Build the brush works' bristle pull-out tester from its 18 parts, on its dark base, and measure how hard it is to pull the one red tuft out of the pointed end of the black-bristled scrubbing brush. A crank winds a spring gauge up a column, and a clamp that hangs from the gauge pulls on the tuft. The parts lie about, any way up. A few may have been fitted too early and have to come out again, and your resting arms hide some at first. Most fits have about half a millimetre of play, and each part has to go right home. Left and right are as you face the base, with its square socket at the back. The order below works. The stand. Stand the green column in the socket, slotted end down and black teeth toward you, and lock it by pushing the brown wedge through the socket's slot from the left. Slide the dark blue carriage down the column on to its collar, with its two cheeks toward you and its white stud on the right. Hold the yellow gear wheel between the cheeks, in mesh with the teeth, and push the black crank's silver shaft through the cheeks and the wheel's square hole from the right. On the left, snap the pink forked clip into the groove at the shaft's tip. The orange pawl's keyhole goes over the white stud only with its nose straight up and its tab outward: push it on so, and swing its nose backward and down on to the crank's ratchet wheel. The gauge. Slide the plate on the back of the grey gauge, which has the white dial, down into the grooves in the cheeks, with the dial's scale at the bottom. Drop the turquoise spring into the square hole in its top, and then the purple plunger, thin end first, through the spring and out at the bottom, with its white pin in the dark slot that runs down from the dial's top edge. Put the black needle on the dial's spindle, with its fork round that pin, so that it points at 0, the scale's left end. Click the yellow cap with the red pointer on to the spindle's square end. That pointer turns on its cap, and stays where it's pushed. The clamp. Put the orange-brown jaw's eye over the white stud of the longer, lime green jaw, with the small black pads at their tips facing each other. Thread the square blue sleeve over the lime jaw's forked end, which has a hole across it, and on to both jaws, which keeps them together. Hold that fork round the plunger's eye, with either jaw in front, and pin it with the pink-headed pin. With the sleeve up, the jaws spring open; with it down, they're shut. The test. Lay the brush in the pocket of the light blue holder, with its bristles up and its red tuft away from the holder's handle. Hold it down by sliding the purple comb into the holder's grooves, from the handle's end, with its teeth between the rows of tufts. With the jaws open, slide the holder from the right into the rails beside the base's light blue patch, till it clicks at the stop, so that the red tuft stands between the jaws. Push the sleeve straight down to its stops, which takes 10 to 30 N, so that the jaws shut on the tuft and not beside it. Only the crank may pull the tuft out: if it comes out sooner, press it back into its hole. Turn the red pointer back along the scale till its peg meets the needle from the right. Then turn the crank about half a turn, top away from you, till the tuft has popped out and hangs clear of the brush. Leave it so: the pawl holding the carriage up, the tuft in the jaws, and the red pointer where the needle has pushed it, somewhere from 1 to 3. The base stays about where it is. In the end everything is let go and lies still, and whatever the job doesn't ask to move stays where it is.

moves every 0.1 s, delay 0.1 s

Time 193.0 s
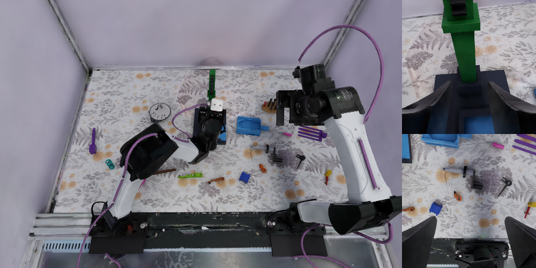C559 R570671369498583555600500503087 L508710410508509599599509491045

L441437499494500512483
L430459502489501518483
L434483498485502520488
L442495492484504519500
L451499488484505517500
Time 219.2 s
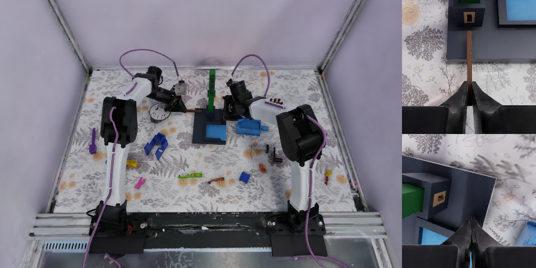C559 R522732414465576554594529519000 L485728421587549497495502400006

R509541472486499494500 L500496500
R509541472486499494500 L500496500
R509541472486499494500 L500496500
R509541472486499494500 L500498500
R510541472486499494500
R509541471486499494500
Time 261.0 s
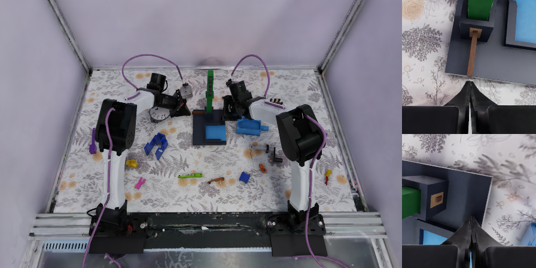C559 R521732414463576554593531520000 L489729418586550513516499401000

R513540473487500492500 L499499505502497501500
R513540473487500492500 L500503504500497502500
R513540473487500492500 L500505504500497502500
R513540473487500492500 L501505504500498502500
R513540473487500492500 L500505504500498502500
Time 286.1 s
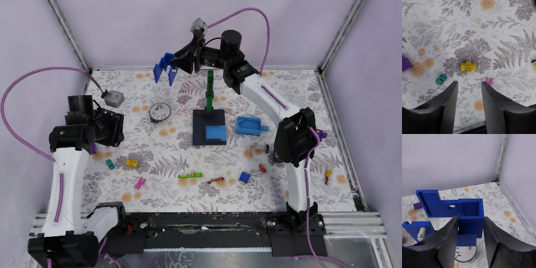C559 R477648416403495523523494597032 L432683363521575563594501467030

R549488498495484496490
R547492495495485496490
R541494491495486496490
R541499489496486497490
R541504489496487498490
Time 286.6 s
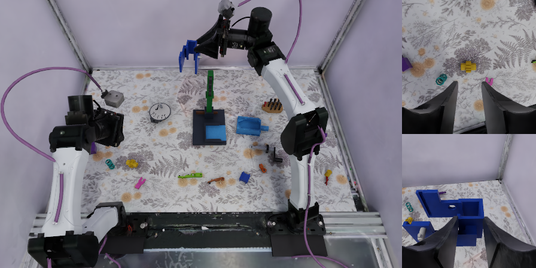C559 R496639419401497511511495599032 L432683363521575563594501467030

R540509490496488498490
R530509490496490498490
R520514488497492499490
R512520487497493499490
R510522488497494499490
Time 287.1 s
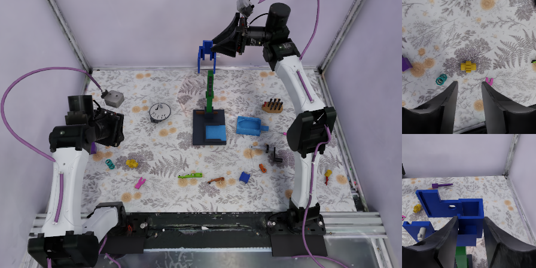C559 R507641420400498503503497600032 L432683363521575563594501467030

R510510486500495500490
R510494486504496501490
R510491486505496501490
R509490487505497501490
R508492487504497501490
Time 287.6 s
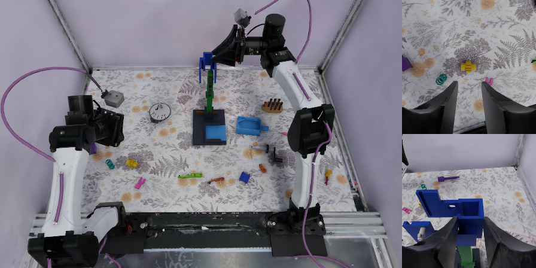C559 R508650419400499500500502600032 L432683363521575563594501467030

R508493487504497501490
R507494488504498501490
R508494488503498501490
R508491488503498501490
R507491489
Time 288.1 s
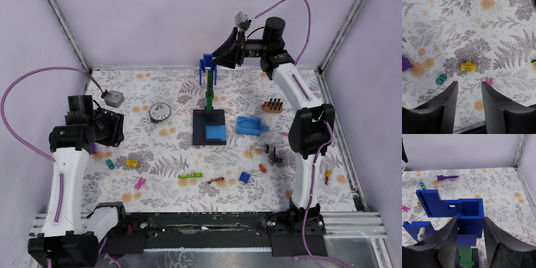C559 R508652419400499500500500600032 L432683363521575563594501467030

R507491489
R508491489
R507491489
R507492489
R507492490
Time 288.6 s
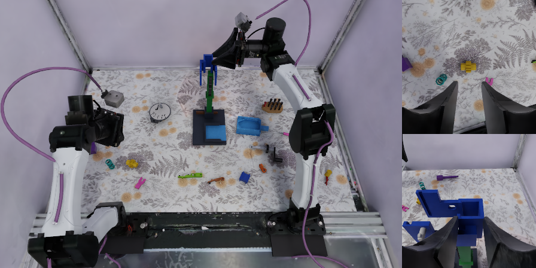C559 R508652418400499499499498600032 L432683363521575563594501467030

R505493493
R502495496
hold
R499503501
R499503502
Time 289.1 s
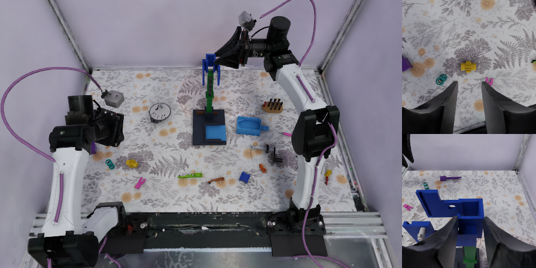C559 R510649416400498498498497600032 L432683363521575563594501467030

R499503502
R499503502
R499503502
R499503502
R499503502
R499503501
R499503501
R499503501
R499503501
R499503501
R500502501
R500503501
R500502501
R499502501
R500505500
R501507500
R502509500
R501509500
R501505500
R501501500503500501490
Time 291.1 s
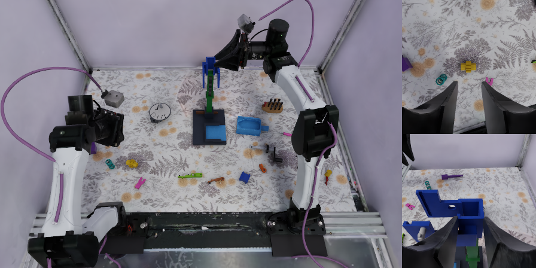C559 R510652416400499498498500600032 L432683363521575563594501467030

R501499500503500501490
R501498500503500500490
R501497499
R501497499
R501498499
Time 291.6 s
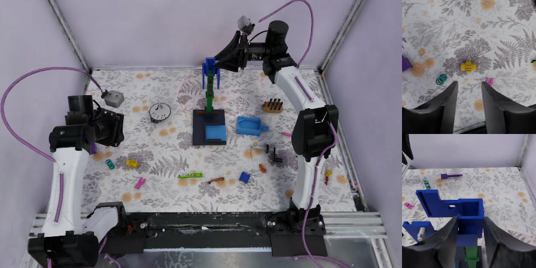C559 R510653416400498498498499600032 L432683363521575563594501467030

R501499499
R501501499
R501503499
R501504499
R501505499
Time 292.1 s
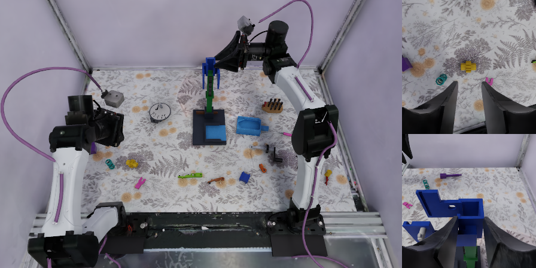C559 R510654416400499498498498600032 L432683363521575563594501467030

R501507499
R500508500
R500506500
R500504500
R500505500
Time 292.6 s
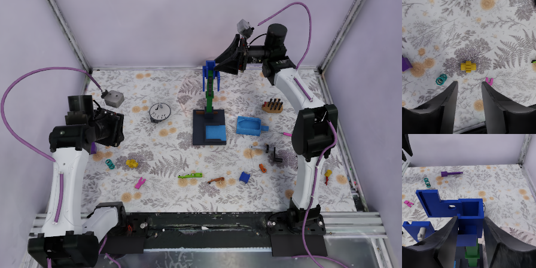C559 R510657416400499497497500600032 L432683363521575563594501467030

R500504500
R500504500
R500504500502501500490
R500504500
hold
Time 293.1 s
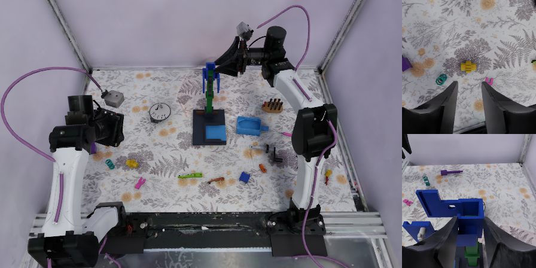C559 R510659416400499497497500600032 L432683363521575563594501467030

hold
hold
R500498499
R500496499
R500496499
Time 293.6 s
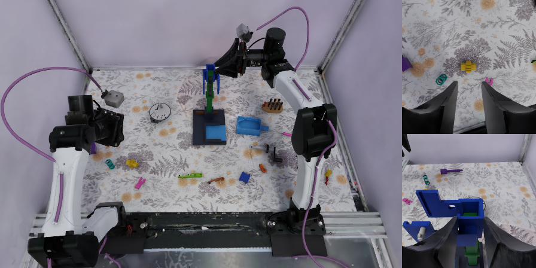C559 R510660416400499497497500600032 L432683363521575563594501467030

R500495499
R500496499
R500496499
R500496499
R500496499
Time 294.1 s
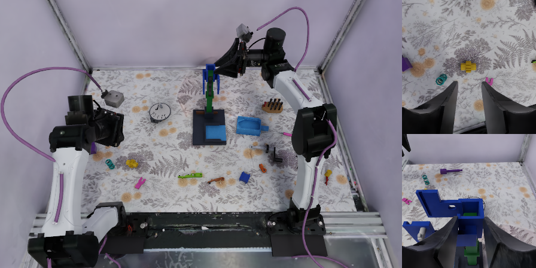C559 R510660416400499497497500600032 L432683363521575563594501467030

R500497500
hold
hold
hold
R500501501500500500508
R499502501
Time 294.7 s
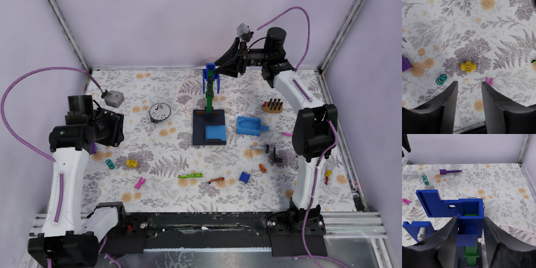C559 R510659415400499497498499600032 L432683363521575563594501467030

R500505501
R500508501
R500510501
R499512501
R500512501
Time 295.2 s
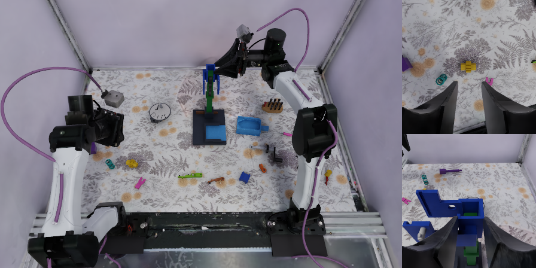C559 R510661415400499498498498600033 L432683363521575563594501467030

R500511501
R500512501
R499512501
R500512501
R500513501
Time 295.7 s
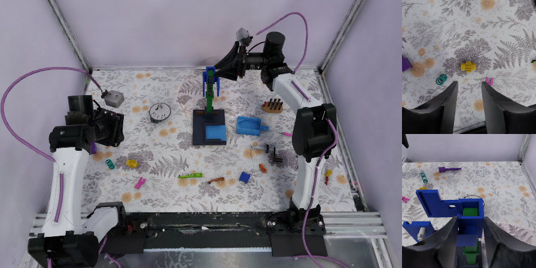C559 R510663415400499498498498600033 L432683363521575563594501467030

R500514501
R499514501
R499514501
R500517502
R500518502
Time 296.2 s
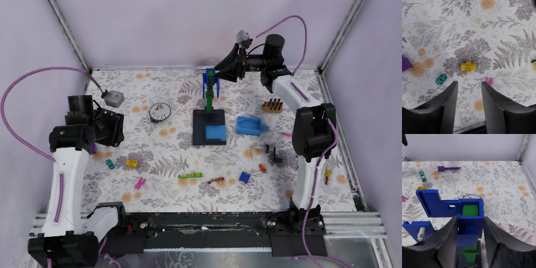C559 R510665415400499498498497600033 L432683363521575563594501467030

R500521502
R499524502
R499526502497500499500
R499528503496500499500
R500531503495500499500
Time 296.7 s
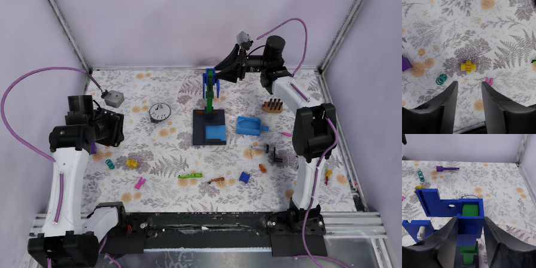C559 R511665415400498498498493600033 L432683363521575563594501467030

R500532504494500499500
R500535504493500498508
R500500500500500500500
hold
hold
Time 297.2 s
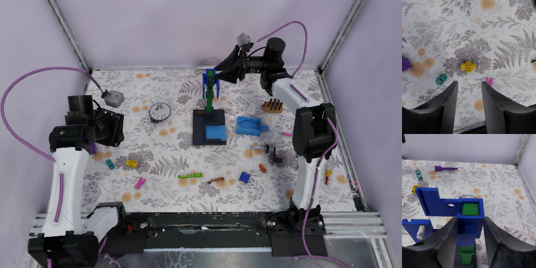C559 R511666415400497498498491600033 L432683363521575563594501467030

hold
R500501500501500500500
R500501500503500500500
R500504500500500500500
R500507501498500500500
R500509501497500500500
R500512500499500500500
R500514500502500500500
R500516500503500500500
R500519501499500500500
R500522501496499499500
R500523501494499499500
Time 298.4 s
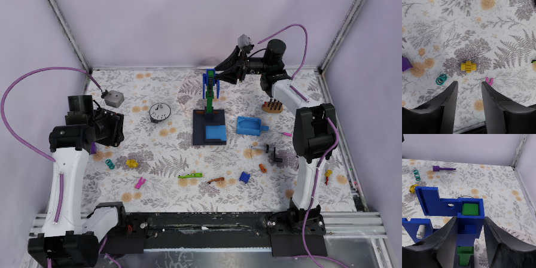C559 R511666415400496498499488599034 L432683363521575563594501467030

R499526501495499499500
R499529502498499499500
R499531502499499499500
R500533502496499499500
R500500500500500500500
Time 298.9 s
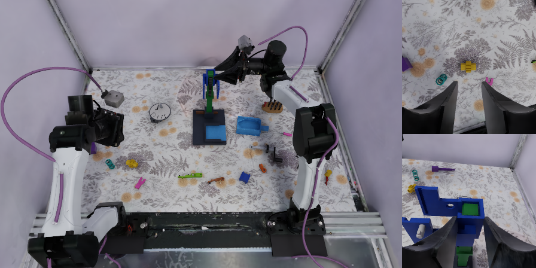C559 R511666414400495498499486599034 L432683363521575563594501467030

R500500500500500500500
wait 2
R500502500498500500500
R500502501497500500500
R500505500499500500500
R500507500501500500500
R500509500503500500500
R500512500500500500500
R500515501498500500500
R500517501496500500500
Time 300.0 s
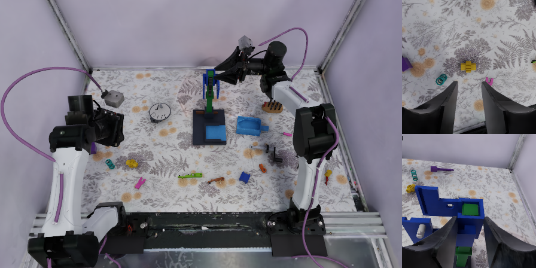C559 R511666414400495499500485599034 L432683363521575563594501467030

R500519501498500499500
R500522500501499499500
R500524500502499499500
R500527500500499499500
R499530501497499499500
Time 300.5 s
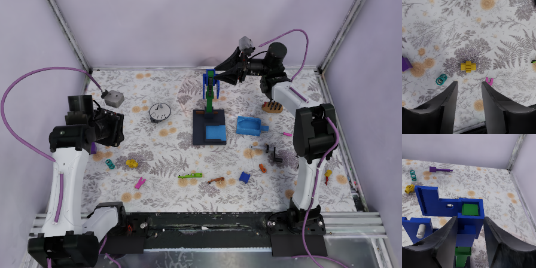C559 R511666414400494499500483599034 L432683363521575563594501467030

R499532501494499499500
R499535501496498499500
R500538502498498498500
R500539502499498498500
R499542502496498498500
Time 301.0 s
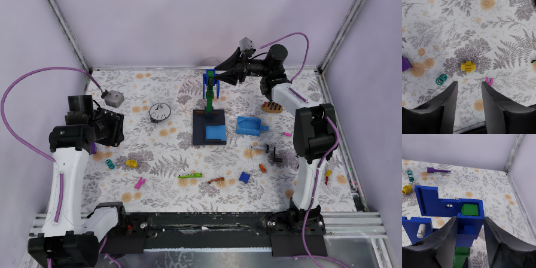C559 R511665414400493500501481598034 L432683363521575563594501467030

R499545502493498498500
R499547502491498497500
R499550502492498497500
R499553502494498497500
R499555502495498497500
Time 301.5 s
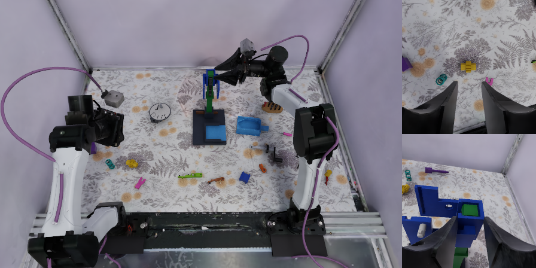C559 R511665414400492500502478597035 L432683363521575563594501467030

R500500500500500500500
R500500500500500500500
hold
R500503501
R500503500500500500500
R500503500502500500500
R500506500499500500500
R500508501497500500500
R500510501496500500500
R500513500498500500500
R500516500501500500500
R500518500502500500500
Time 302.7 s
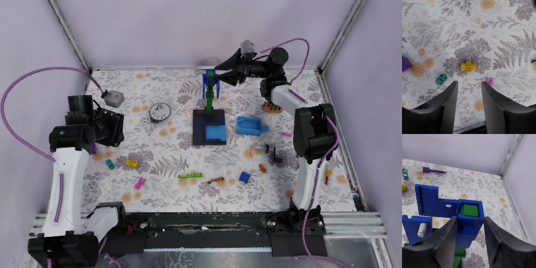C559 R511665414400491500503475597035 L432683363521575563594501467030

R500520500499500499500
R500523501496499499500
R500525501494499499500
R500528501497499499500
R499531501499499499500
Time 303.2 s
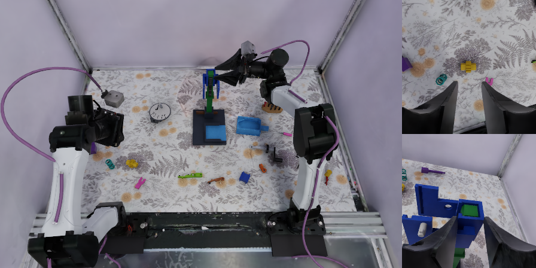C559 R511665414400491501503473596035 L432683363521575563594501467030

R499532501500499499500
R499535501497499498500
R500538502494499498500
R499540502491498498500
R499543502493498497500
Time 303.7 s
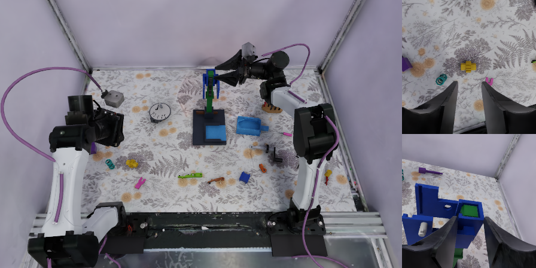C559 R511665414401489501504470595035 L432683363521575563594501467030

R499546502495498497500
R499548502496498497500
R499551502493498497500
R499554503490498497500
R499555503487498496500
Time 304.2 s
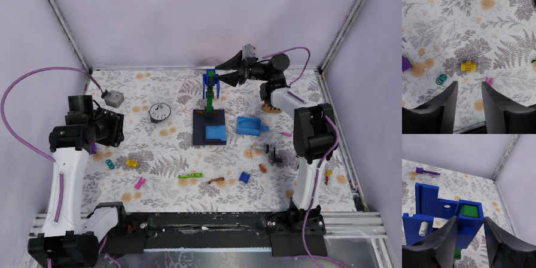C559 R511665413401488502505467594035 L432683363521575563594501467030

R499558503489497496500
R498562503490497496500
R499563503491497496500
R498564503489498496500
R499544502492498497507
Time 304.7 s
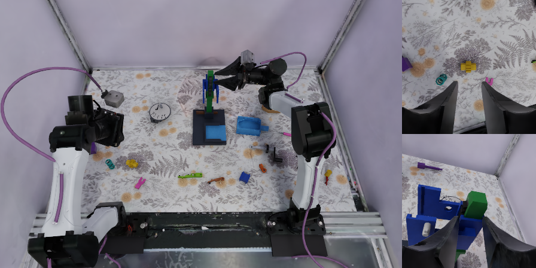C559 R511674414401490501504470595031 L432683363521575563594501467030

R499526500496499499500
R500520501496499499500
R500520501496499499507
R500521501496499499500
R500521501496499499500
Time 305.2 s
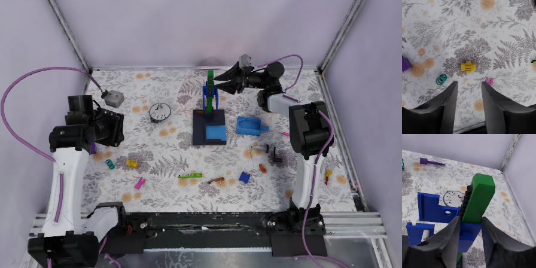C559 R511678414400491501503472596027 L432683363521575563594501467030

R499520501496499499507
R499521501496499499500
R499519500496499499500
R500517500496499499508
R500517500494499499500
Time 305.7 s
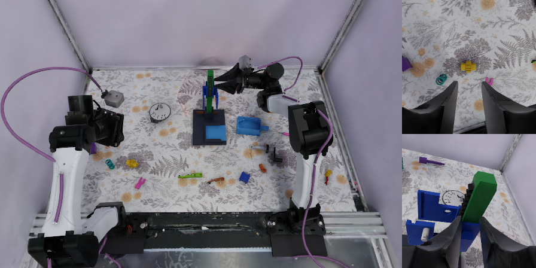C559 R511679414400490500503470595024 L432683363521575563594501467030

R500516500493500499500
R500516501492500498500
R500515501492500498500
R500516501492500498500
R509501503494502500540
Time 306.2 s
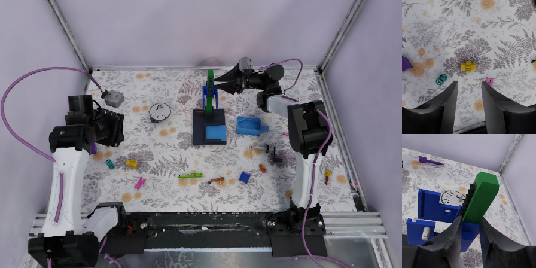C559 R511679414401490499503467595022 L432683363521575563594501467030

R517486505495504501540
R521466507490508503540
R522440509487512504526
R515418505485515505521
R508419502491513505510
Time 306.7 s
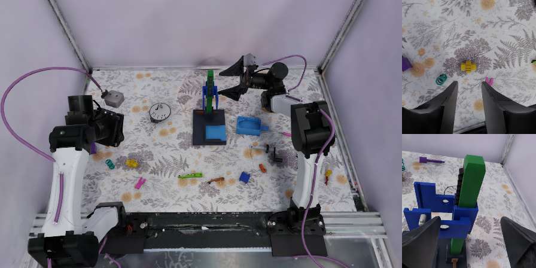C559 R516679416401491506507482598081 L432683363521575563594501467030

R504429501498510504500
R503432501495511504500
R502436499488514503500
R501425495484518503500
R502426491491515503500
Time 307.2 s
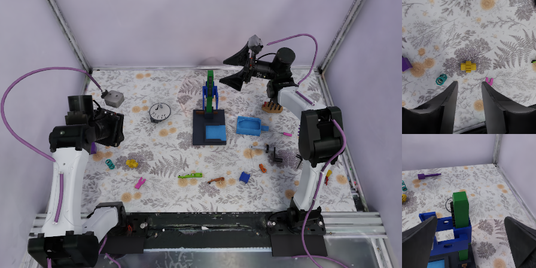C559 R517664418402492519519498598086 L432683363521575563594501467030

R500427485492515501500
R499439482489516499500
R500450480484519496500
R501453475484520494500
R504458471486520491500
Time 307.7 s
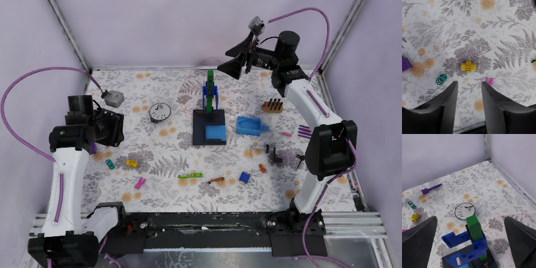C559 R516649414406500535535516592086 L432683363521575563594501467030

R507465469486519489500
R509476469487519487500
R511485469487518485500
R513492468488517483500
R515493467490516482500
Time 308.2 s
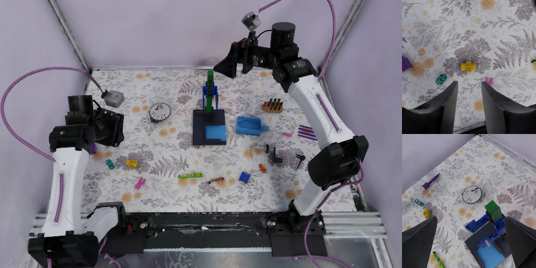C559 R514645406416524549554529579086 L432683363521575563594501467030

R517493467492515480500
R519495467493514479500
R520496468495512478500
R521500472495511477500
R519501481497508482500
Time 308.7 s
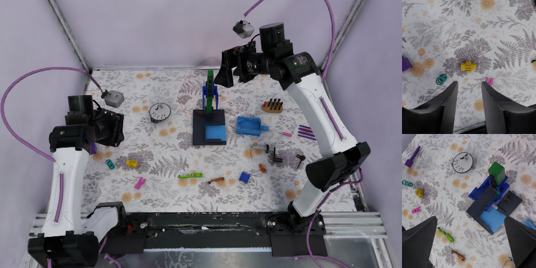C559 R517649395432551553571525566086 L432683363521575563594501467030

R518502485498507483500
R518501486500506484500
R516495486502505485500
R512488488504503489500
R512486491504503491500
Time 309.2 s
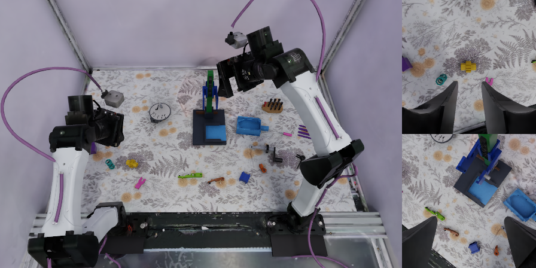C559 R520656390449570551579515559086 L432683363521575563594501467030

R511486493505503492500
R510487493505503492500
R509487493505502492500
R508485494506501493500
R508484496506501493500
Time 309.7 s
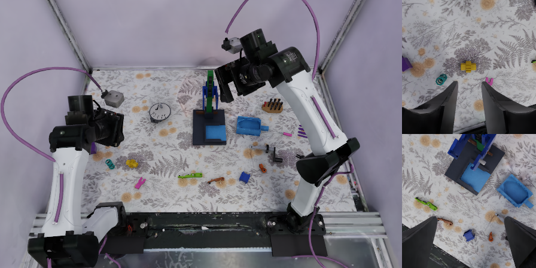C559 R522659387458577549582507557086 L432683363521575563594501467030

R508484497506501496500
R506482498507501498500
R506481499507501500500
R504480500507501500500
R503480499507500501500
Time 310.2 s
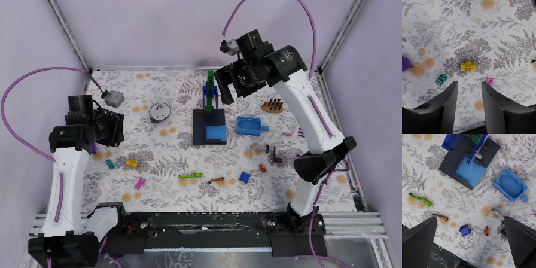C559 R523660386463579548582503557086 L432683363521575563594501467030

R503480500508500501500
R502482500507500501500
R502484499506500502500
R502485499505500502500
R501488499504500502500
